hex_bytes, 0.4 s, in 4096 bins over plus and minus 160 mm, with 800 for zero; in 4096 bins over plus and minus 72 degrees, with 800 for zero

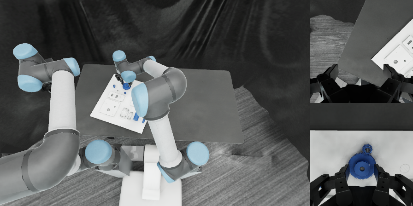R -203 1014 692, 0 100 0, 95 0 -32, 48. L -521 783 493, 0 100 0, 91 0 41, 85. Camera 1056, 1 89 46, 100 -1 0

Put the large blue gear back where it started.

7FE8027FB80080080BE81800800800800800800013
